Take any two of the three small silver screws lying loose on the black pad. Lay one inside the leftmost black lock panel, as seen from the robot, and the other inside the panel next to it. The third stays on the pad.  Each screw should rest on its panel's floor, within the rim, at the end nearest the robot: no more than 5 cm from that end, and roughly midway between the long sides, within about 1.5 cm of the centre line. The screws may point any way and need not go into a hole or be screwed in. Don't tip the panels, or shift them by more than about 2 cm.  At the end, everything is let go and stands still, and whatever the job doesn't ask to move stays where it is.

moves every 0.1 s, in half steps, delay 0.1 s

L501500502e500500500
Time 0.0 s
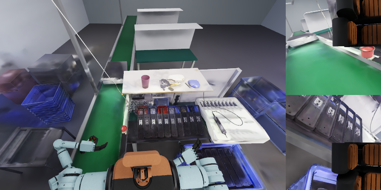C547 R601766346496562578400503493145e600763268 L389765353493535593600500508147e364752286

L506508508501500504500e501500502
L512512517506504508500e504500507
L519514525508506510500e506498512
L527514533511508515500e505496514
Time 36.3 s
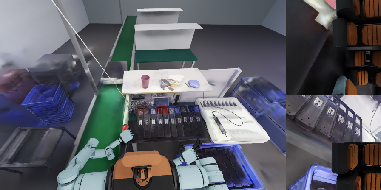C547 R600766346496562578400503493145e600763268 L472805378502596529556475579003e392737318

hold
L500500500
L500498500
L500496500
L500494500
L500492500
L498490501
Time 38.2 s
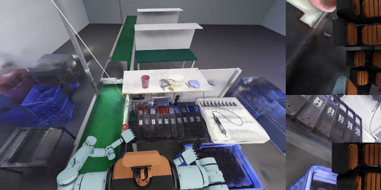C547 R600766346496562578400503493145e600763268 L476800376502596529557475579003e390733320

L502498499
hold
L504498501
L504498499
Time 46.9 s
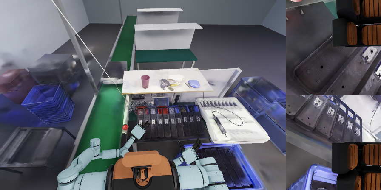C547 R600766346496562578400503493145e600763268 L499784382500595531529470591141e405740316

L480500499502500499500
L474500498505500497500
L472502498505502497500
L472502496503502497500
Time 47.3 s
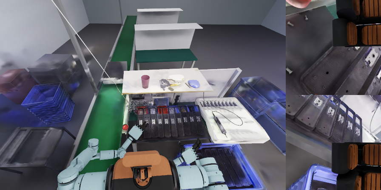C547 R600766346496562578400503493145e600763268 L494784382503594533529467590141e400740316

L472500498505500497500
L480500499
L482502498502502499500
L480500497
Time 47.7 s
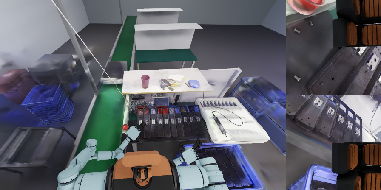C547 R600766346496562578400503493145e600763268 L489784381505593536529464589142e396740316

L480500497502500499500
L484500498
L486502499502500499500
L486500499
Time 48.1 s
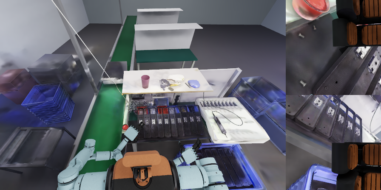C547 R600766346496562578400503493145e600763268 L486783380507593537529462588142e393740315

L488500499502502500500
L490500500
L490500500502500499500
L490500500
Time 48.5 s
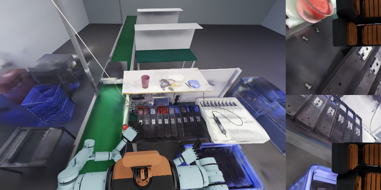C547 R600766346496562578400503493145e600763268 L483783380508592538529461587142e392740315

L492502498
L494500499
L498502500
L500506500
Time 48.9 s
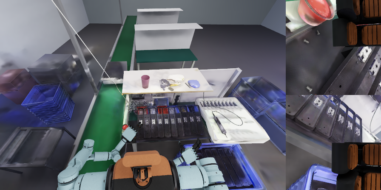C547 R600766346496562578400503493145e600763268 L482784380508592539529461587142e391740315

L500506500
L500504500
L500504500
L500504500
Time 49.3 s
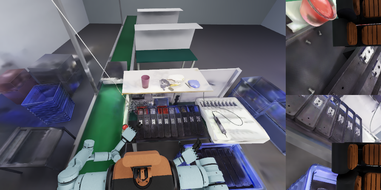C547 R600766346496562578400503493145e600763268 L481785380507592539529461587142e391741314

L502504500
L502504500
L500504500
L500504498
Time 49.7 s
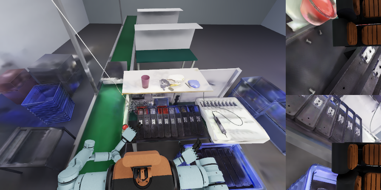C547 R600766346496562578400503493145e600763268 L481786381507592539529461587142e392741314

L500506500
L500504500
L500504500
hold
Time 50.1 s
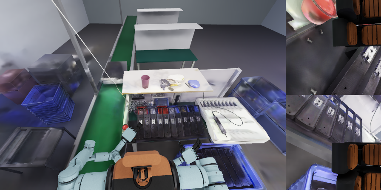C547 R600766346496562578400503493145e600763268 L481787381507592539529461587142e392741314

hold
hold
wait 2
L502504500
L504508501
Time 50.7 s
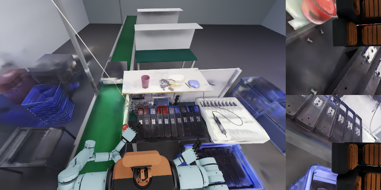C547 R600766346496562578400503493145e600763268 L481788381507592539529461587142e393742314

L503508503
L501508502
L502506500
L504506501
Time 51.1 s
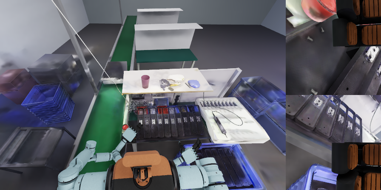C547 R600766346496562578400503493145e600763268 L481789381507592539529461587142e394742313

L501504502
L502504500
L502504500
L501504502
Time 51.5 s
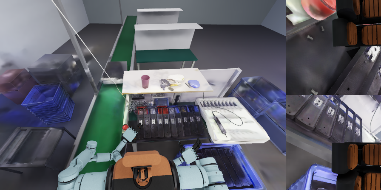C547 R600766346496562578400503493145e600763268 L482790381507592539529461587142e396743313

L501504502
L502504500
L502506500
L500506500
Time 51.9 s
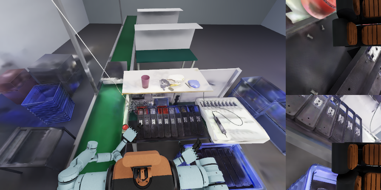C547 R600766346496562578400503493145e600763268 L482791382507592539529461587142e397743313

L500504500
L501502502
L502504500
L500504500
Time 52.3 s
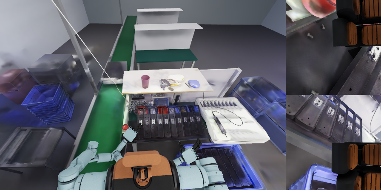C547 R600766346496562578400503493145e600763268 L482792382507592539529461587142e397744312

hold
hold
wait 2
L500502500
L500504498
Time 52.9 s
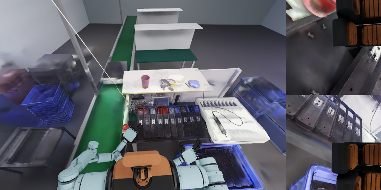C547 R600766346496562578400503493145e600763268 L482793382507592539529461587142e398744312

hold
hold
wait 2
L500504500
L500506500
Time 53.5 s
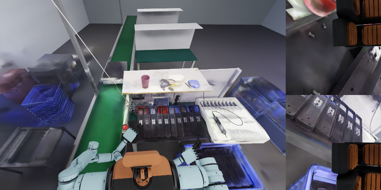C547 R600766346496562578400503493145e600763268 L482793382507592539529461587142e398744312

hold
hold
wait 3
L500504500
hold
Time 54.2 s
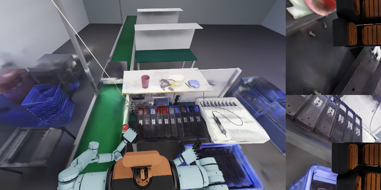C547 R600766346496562578400503493145e600763268 L482794382507592539529461587142e399744312

hold
hold
hold
L500502500
L500504500
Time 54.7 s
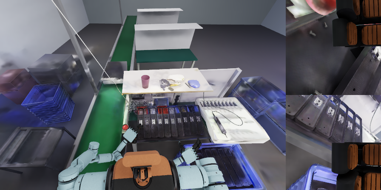C547 R600766346496562578400503493145e600763268 L482794382507592539529461587142e399745312

hold
hold
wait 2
L500502500
L500504500
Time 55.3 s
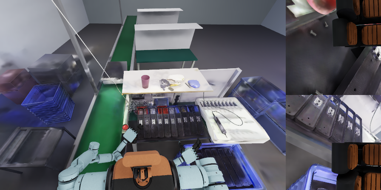C547 R600766346496562578400503493145e600763268 L482795382507592539529461587142e400745311

hold
hold
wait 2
L500498508
L500498516
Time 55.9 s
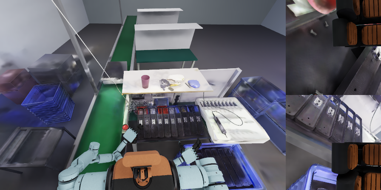C547 R600766346496562578400503493145e600763268 L483795382508592538529461588142e401745311

L492500517500486500500
L482500516502470500500
L480500514500468498500
L481502510499468498500
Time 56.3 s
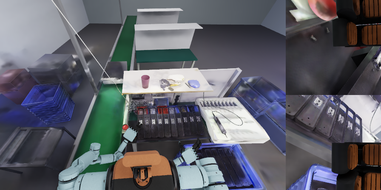C547 R600766346496562578400503493145e600763268 L481794385502591540517460590143e403747309

L479502510498468500500
L480502508498468500500
L480500508499468498500
L483500504499472498500
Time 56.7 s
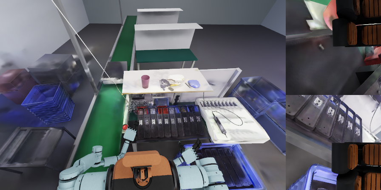C547 R600766346496562578400503493145e600763268 L475794388491592539491460591143e411749305

L491500502500482498500
L491500502500484500500
L485500501500480500500
L487502501500480500500
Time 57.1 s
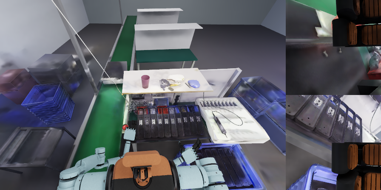C547 R600766346496562578400503493145e600763268 L472794389486592537477460589143e419750302

L492502500498488500500
L492500500498488500500
L487500501500484500500
L490502500500484500500
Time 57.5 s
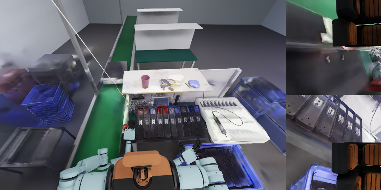C547 R600766346496562578400503493145e600763268 L469794389483592535468461586144e425749300

L494500499500488500500
L496500499500490502500
L499496498
L506490493e476514498
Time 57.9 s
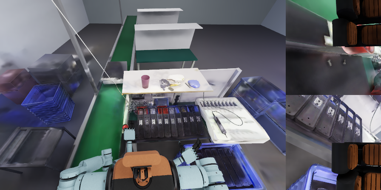C547 R600766346496562578400503493145e600763268 L468794389479592534461461583143e433746299

L503484495
L504478493
L503486497
hold
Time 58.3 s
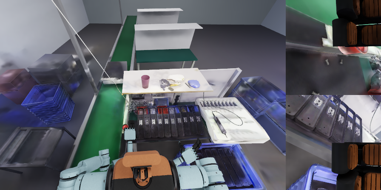C547 R600766346496562578400503493145e600763268 L469790388479592533460461583143e428748299

hold
hold
hold
L500490492492504498466
L502482484484506496466
